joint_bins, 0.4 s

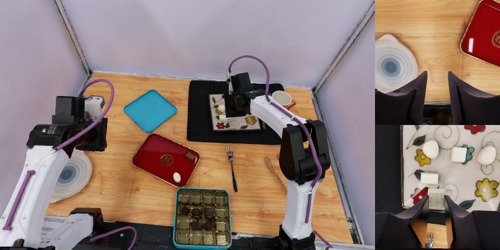R joints 21 121 96 -29 4 7, 490 -132 81, 57 13 -81, 21 -98 0, 25. L joints 4 58 58 -55 2 3, 239 316 193, 58 0 -81, 0 -100 0, 34. Camera -110 20 847, 56 2 -83, 8 -100 3

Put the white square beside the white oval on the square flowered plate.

123 136 135 129 127 125 43 128 128 128 128 128 128 101
